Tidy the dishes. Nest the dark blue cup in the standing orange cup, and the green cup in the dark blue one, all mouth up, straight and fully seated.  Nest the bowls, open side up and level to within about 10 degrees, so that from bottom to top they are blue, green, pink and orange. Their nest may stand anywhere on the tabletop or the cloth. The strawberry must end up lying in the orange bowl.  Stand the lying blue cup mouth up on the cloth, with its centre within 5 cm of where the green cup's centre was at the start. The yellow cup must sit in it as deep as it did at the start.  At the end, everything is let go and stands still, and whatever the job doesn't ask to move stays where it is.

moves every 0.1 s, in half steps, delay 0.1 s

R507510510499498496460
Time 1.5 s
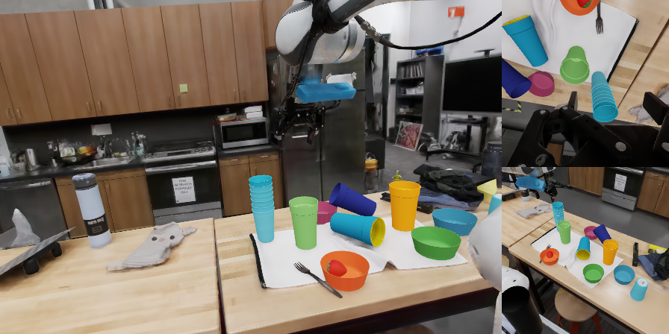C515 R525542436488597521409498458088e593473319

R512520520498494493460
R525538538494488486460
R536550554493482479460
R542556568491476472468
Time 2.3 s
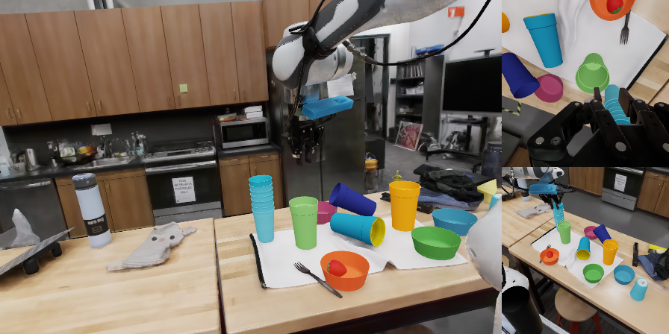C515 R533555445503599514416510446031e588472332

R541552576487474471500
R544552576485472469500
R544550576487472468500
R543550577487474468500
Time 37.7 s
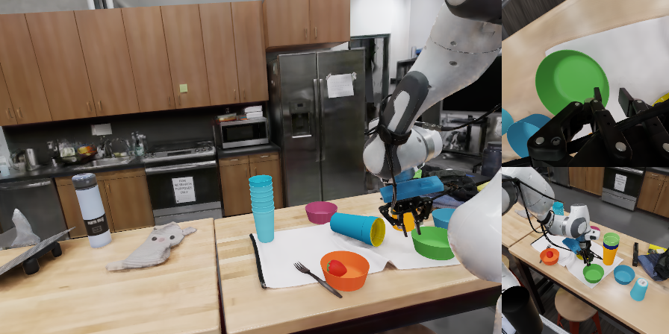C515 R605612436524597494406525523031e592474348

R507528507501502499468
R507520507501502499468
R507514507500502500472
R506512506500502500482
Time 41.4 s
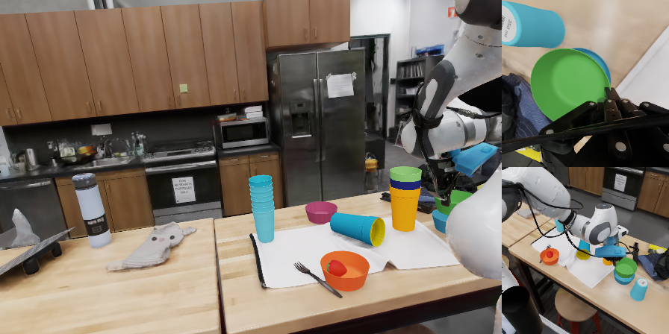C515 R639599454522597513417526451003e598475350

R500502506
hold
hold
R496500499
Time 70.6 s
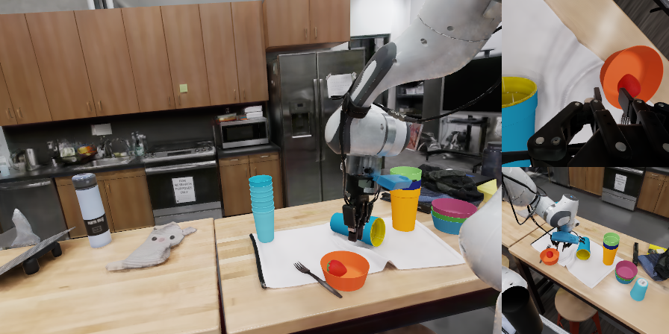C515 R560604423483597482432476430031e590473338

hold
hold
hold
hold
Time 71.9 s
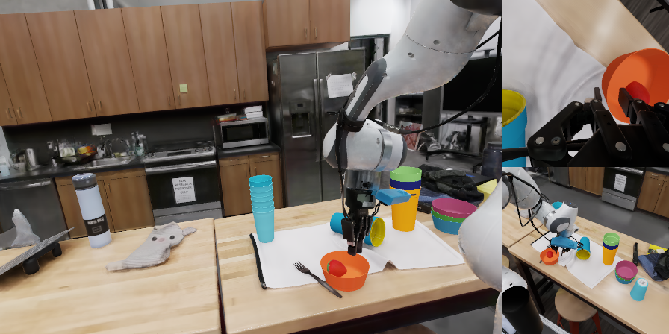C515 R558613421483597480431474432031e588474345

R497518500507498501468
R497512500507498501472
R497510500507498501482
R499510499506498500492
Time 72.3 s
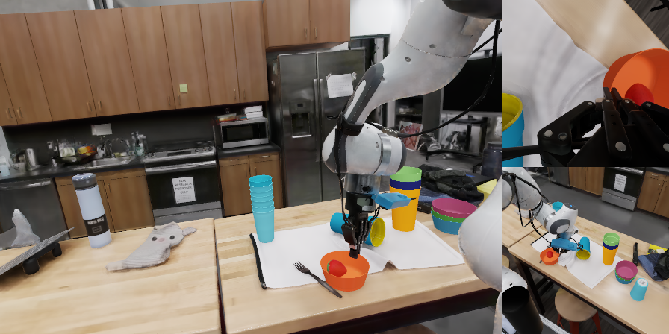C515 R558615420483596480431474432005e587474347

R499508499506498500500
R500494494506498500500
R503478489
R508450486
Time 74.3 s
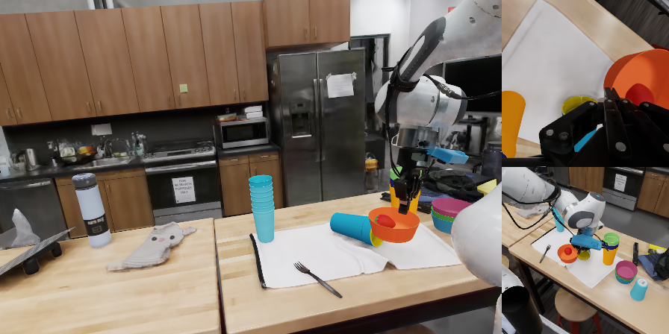C515 R595590429479597488425476438003e596472332

R608484529493502496496
R607486530493502496496
R607488530493502496496
R607488530493502496496
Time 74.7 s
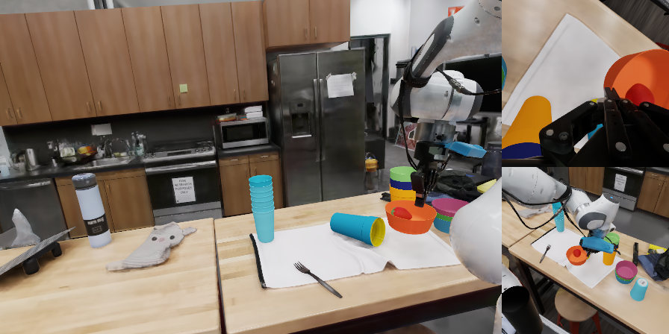C515 R609589434479597488424476440003e597473337

R607490533493502496496
R607490533493504496496
R605492535493504496496
R603492538491504497496
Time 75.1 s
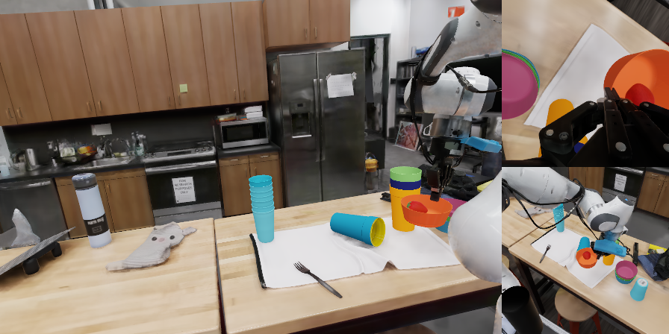C515 R622588439479597489422477442003e599474344

R601494539491504497496
R598494542493504499496
R597496546493504502496
R593498550493504502496
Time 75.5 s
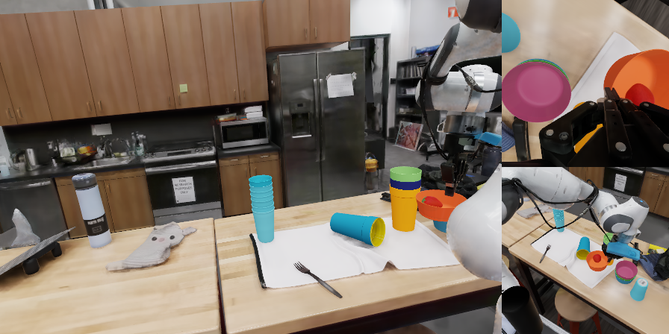C515 R636587445481597489420478444003e600476353

R593500553493504502496
R590502556493504502496
R587504559493504502496
R585506565494506500496
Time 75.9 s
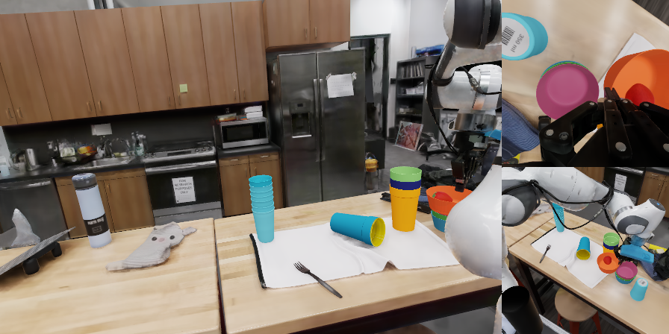C515 R647588452480597489419477447003e603481363

R578506566494506500496
R559504551494504500496
R549504547494502503496
R539502543
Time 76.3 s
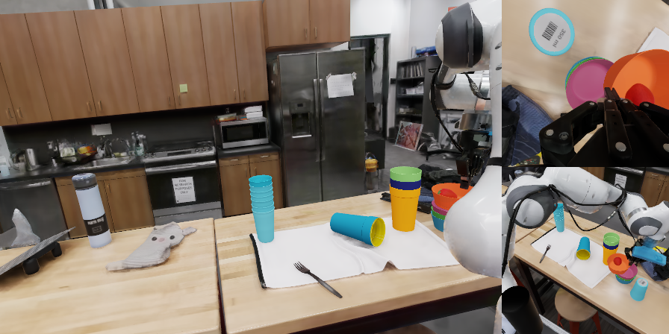C515 R656590460480597489417477449003e607487373

R536500540496502501496
R533500535
R527498526
R522496521
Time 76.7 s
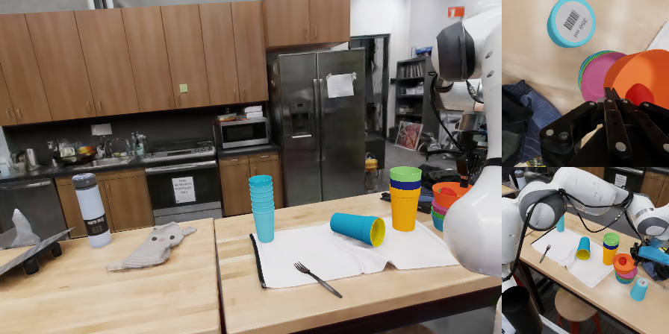C515 R660591466480597489417477450003e609491378

R517496519
R516496518
R514496517
R514496517
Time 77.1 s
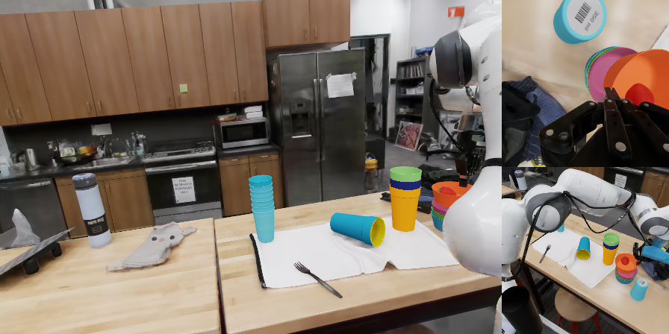C515 R662592469480597489417477450003e610494381

R513496512
R511494508
R509492503
R508492500
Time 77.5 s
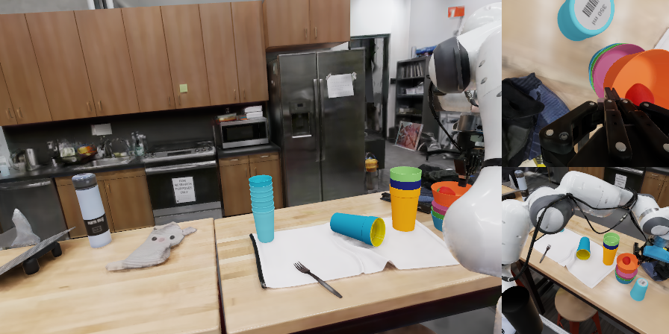C515 R663593471480597489417477449003e611496383

R508490497
R507490496
R506492497
R504496499
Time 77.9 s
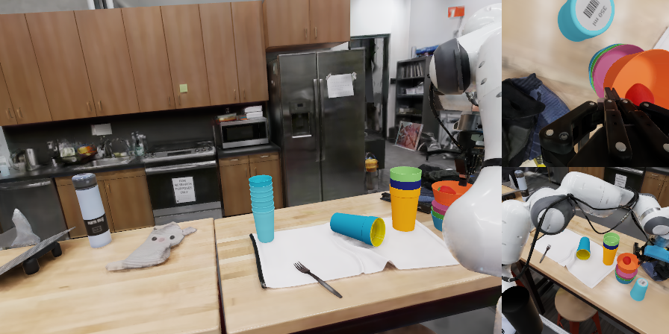C515 R663592471479597488417476450003e611497384

hold
hold
hold
hold
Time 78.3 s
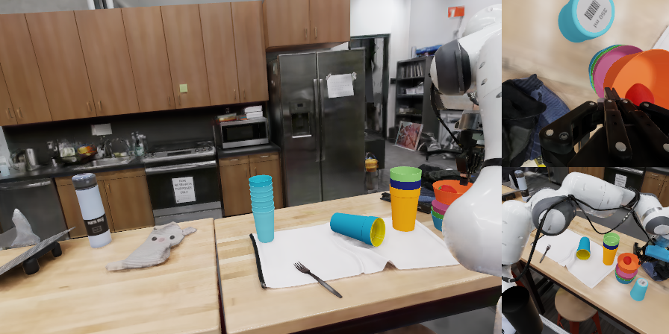C515 R664591471479597488417476450003e612497384

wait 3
R503512500
R504526501
R504542501
R504554504
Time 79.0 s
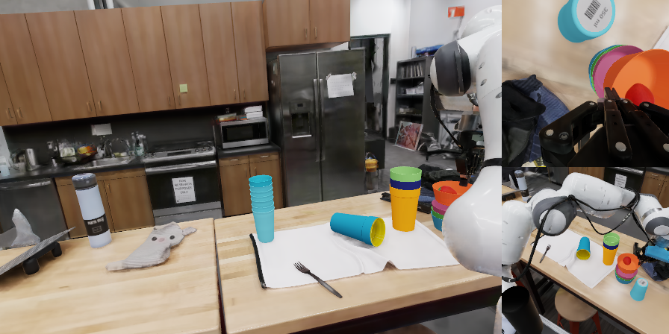C515 R664593471479597487417475450003e612498384

R506556506
R504554507
R503544506
R503536506
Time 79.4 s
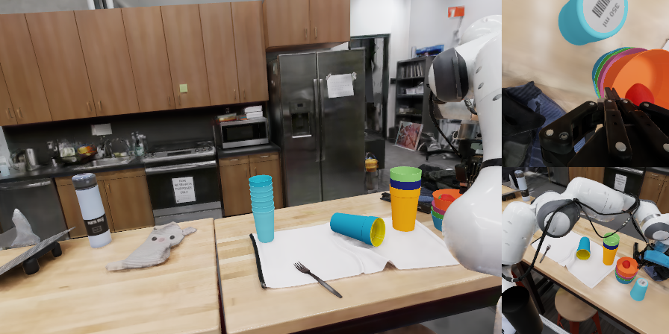C515 R664600471479597485417474451003e613500387

R501524504506502500528
R501516504506502500528
R500512503506502500527
R500510506506502500516
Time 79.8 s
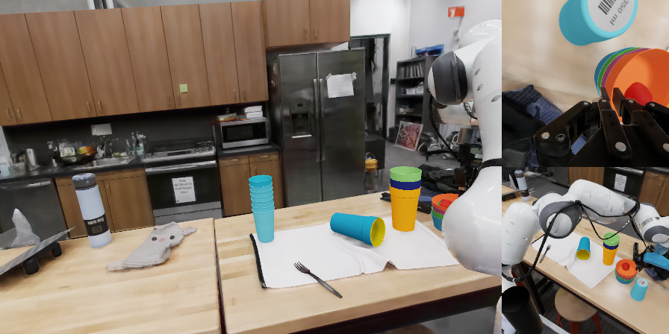C515 R664603471479597485417474451019e613502388

R500496506506502500507
R501482504
R504452507
R504424507
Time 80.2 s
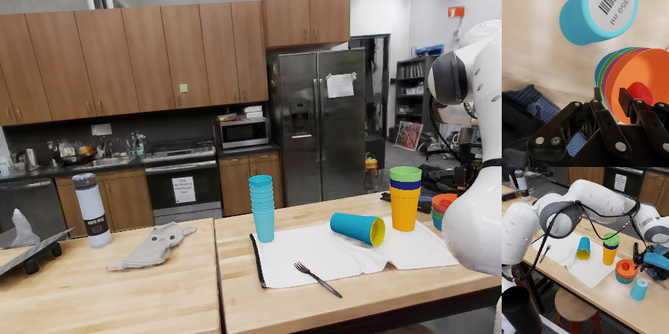C515 R665602471479597485417474451031e613501387

R503416503
R501422499
R503450494
R501474493
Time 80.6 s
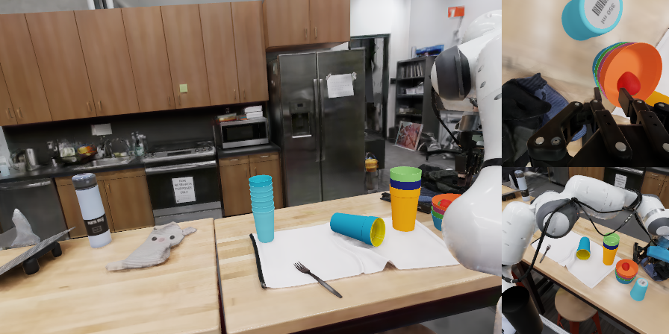C515 R665592473478597488417475451031e613500386

R501492490
R500500492
R500500492
R500500492
R500500492
R500500492
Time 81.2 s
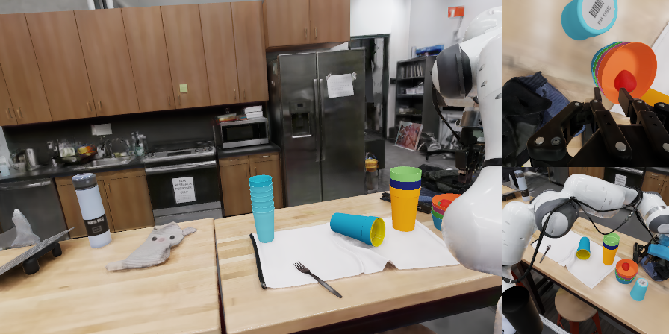C515 R665590473478597488416475451031e613499385

R498500493
R497498494
R497498497
R497498497
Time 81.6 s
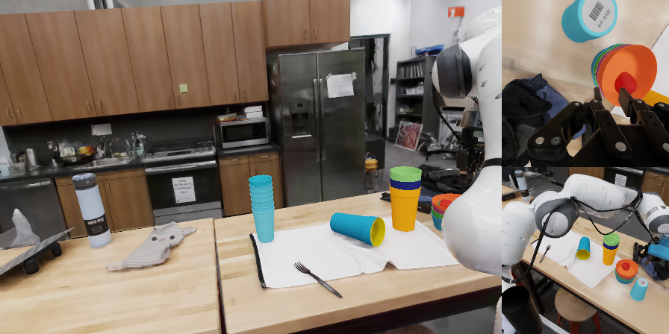C515 R666590472479597487416475451031e613499385

R497498497
hold
hold
hold
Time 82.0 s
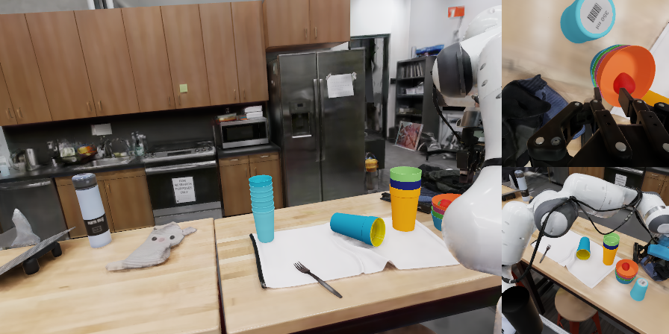C515 R665590472478597487416475451031e613498385

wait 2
R501502504
R501502504
R501500504
R503500503
R503500503
R503500503
R503500503
R491502492501500499540
R478504479503498500540
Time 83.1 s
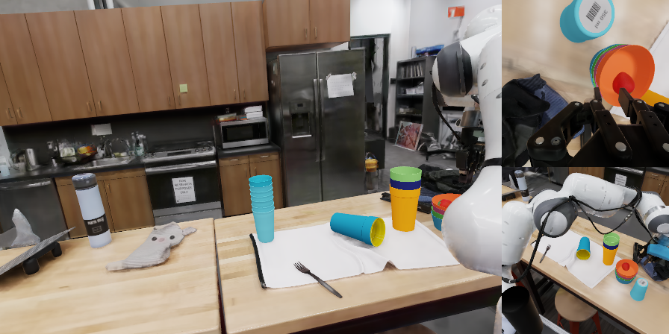C515 R665589472479597487416475451033e613498384

R460504458503498500540
R441504440506498500540
R429502426507498501534
R422500420509498503525
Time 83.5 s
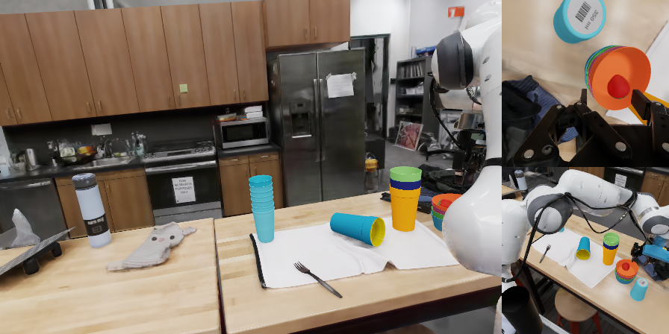C515 R661591469480597488417477450068e610494380

R419500414509498503515
R419500414510498501505
R418500415510498501500
R416500417510498501500
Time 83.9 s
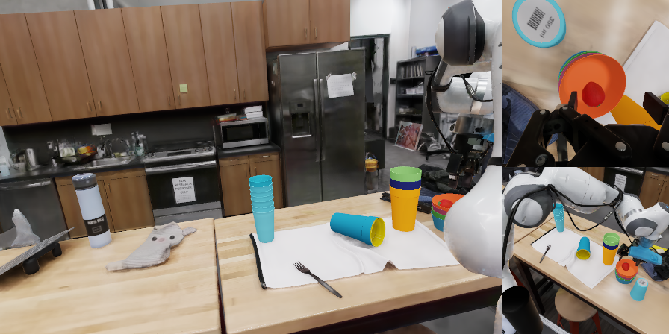C515 R650592459479597492417478448088e605484369

R416500420510498501500
R416500422510498501500
R415500427510498501500
R415498430510498501500
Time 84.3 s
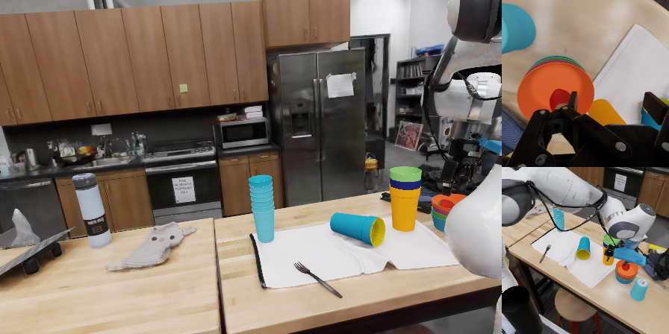C515 R639593449479598495418480446088e602478357

R415498435510498501500
R415496438510500501500
R414496442511500500500
R414496448511500500500
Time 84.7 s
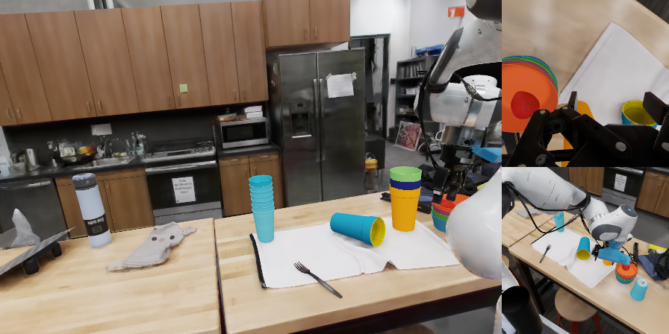C515 R626594440478598498420481444088e599474344

R410496455511500500500
R409496462510500501500
R408496475510500501500
R406496485510500501500
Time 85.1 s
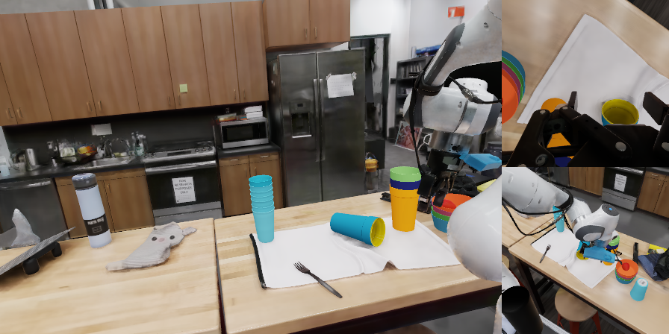C515 R613594434479598502420484442088e597472334

R405496503510500501500
R406498517511500503500
R409500534510502504500
R415504546509502505500
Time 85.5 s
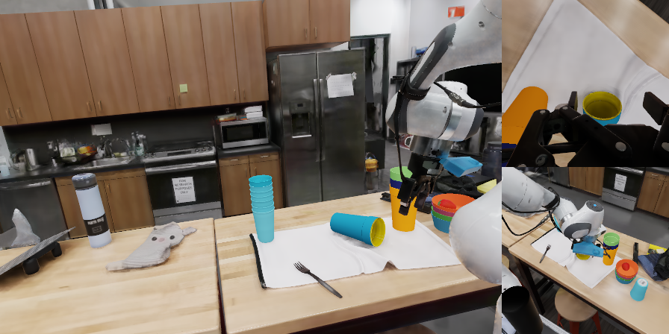C515 R599595434480598506422487439088e595472329

R423508560509502505500
R431514572507502504500
R439522583507502504500
R447526590504502504500
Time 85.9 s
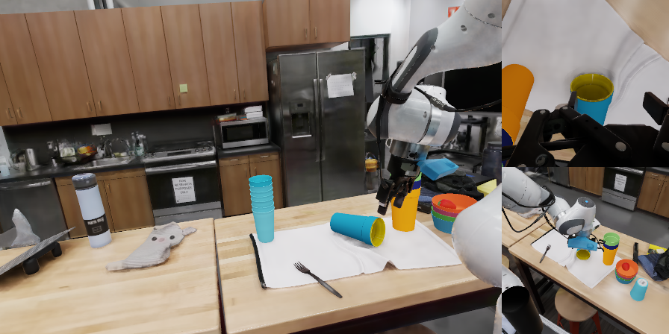C515 R587595440479597511422490438088e594472332

R462522577
R470524574501502504500
R476522568
R477520564503502506500
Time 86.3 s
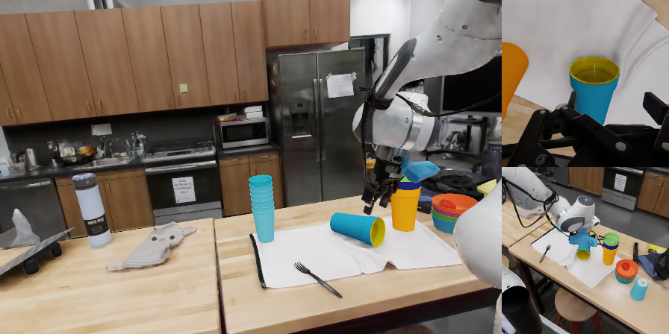C515 R581598448479597513423492437088e593473340

R477518558
R483516550
R485514544
R488514541503498503500
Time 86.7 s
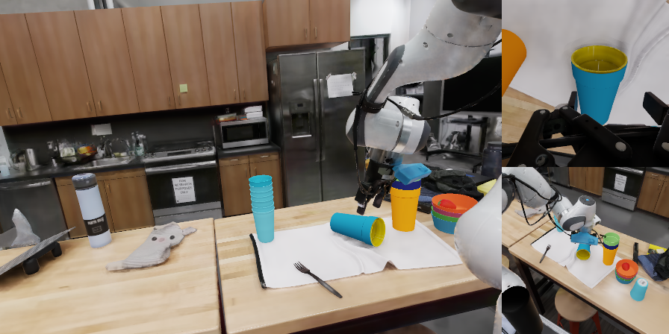C515 R579600453479597514422492438088e591474346

R487512540
R487514540
R488514538
R491512536
